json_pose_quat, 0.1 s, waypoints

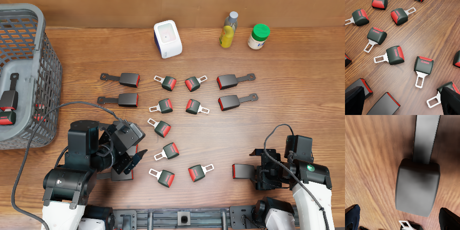R 150 -233 70, 24 29 -93, -97 6 -23, 73. L 212 135 207, 47 -55 -69, -78 -63 -3, 72. Camera 35 46 888, 35 -3 -94, -4 -100 1
{"right": {"position": [0.150, -0.233, 0.070], "rotation": [0.190, -0.684, 0.704, 0.022], "gripper": 0.073}, "left": {"position": [0.212, 0.135, 0.207], "rotation": [0.156, 0.825, -0.404, 0.362], "gripper": 0.072}}

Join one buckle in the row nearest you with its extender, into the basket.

{"right": {"position": [0.150, -0.234, 0.070], "rotation": [0.189, -0.683, 0.705, 0.024]}, "left": {"position": [0.191, 0.092, 0.164], "rotation": [0.163, 0.840, -0.386, 0.345], "gripper": 0.073}}
